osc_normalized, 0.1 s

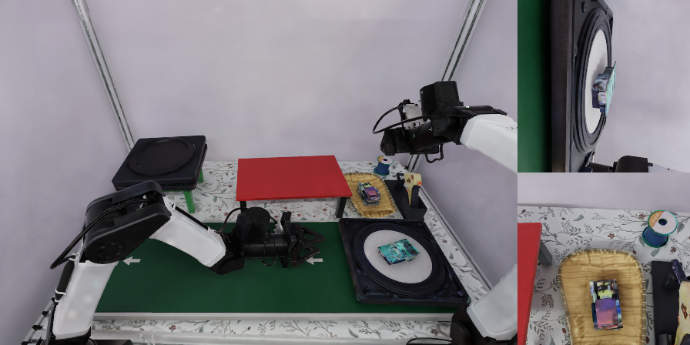R 440 -371 270, 74 3 -67, 4 -100 0, 78. L 225 -128 117, 19 -96 -19, 5 -19 98, 40. Camera -200 -4 667, 80 3 -60, 2 -100 -2

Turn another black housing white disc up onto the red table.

[0.004, -0.003, -0.063, -0.002, 0.023, -0.002, -0.78, 0.026, 0.053, 0.036, -0.012, -0.008, 0.046, 0.11]
